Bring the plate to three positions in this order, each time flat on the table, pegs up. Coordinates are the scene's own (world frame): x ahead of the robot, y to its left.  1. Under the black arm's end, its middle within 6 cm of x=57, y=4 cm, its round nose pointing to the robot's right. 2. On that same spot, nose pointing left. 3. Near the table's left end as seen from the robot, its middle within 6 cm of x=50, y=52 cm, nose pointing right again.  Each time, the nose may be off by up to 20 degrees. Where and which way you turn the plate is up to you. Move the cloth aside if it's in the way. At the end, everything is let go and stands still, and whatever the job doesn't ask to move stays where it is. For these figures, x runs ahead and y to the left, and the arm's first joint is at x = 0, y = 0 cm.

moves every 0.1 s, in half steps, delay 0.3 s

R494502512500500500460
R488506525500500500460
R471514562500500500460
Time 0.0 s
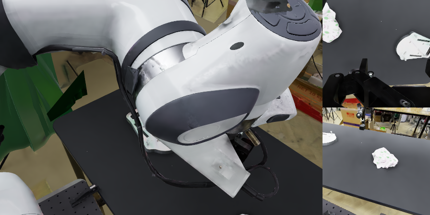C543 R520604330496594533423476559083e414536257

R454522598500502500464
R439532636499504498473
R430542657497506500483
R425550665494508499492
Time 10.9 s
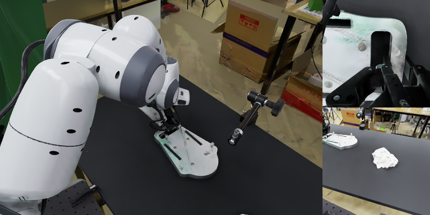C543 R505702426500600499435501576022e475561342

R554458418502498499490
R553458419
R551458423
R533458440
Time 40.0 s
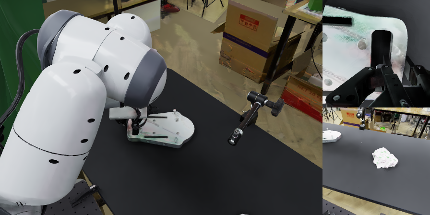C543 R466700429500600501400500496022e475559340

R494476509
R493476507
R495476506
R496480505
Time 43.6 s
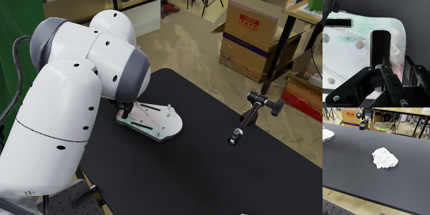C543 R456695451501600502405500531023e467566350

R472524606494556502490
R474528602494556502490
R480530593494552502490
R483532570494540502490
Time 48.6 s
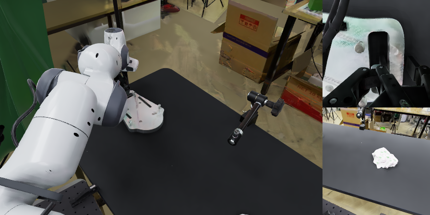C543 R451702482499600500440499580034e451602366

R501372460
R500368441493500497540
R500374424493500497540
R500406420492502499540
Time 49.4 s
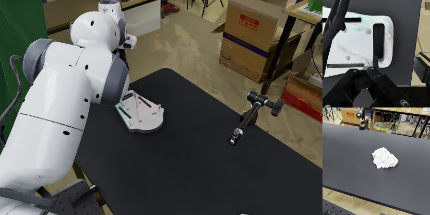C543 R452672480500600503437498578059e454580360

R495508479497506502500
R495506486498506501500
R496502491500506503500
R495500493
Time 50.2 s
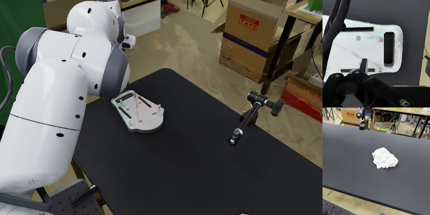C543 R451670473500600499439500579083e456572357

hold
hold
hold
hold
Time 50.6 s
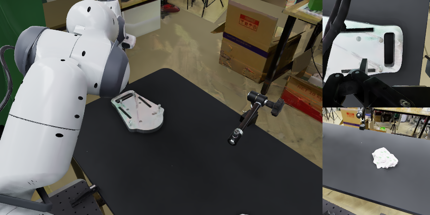C543 R451670472500600499439500579083e456571356

hold
hold
hold
hold
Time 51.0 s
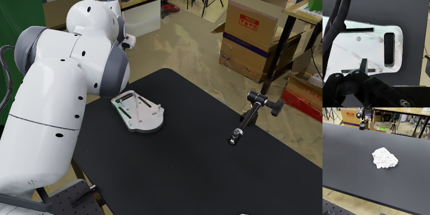C543 R451670472500600499439500579083e456571356

hold
hold
hold
hold
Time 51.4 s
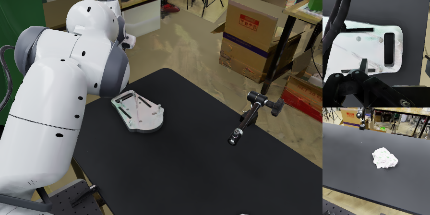C543 R451670472500600499439500579083e456571356

done
